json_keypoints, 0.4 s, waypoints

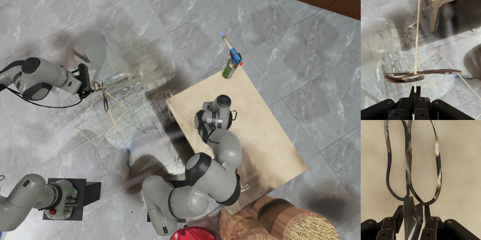R 476 -599 12, 0 1 -100, 80 60 0, 35. L 543 79 281, 5 -25 -97, -98 -22 0, 2. Camera 183 -395 1347, 20 1 -98, 2 -100 0
{"right": {"points": [475.9, -599.4, 132.1, 453.8, -615.3, 12.0, 498.1, -582.0, 12.3]}, "left": {"points": [536.7, 109.3, 396.7, 532.2, 76.9, 280.7, 554.0, 81.7, 280.7]}}

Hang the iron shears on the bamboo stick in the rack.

{"right": {"points": [475.9, -599.2, 135.7, 467.8, -604.7, 15.7, 484.1, -592.5, 15.8]}, "left": {"points": [536.6, 109.5, 396.8, 533.2, 77.2, 280.8, 553.2, 81.6, 280.8]}}
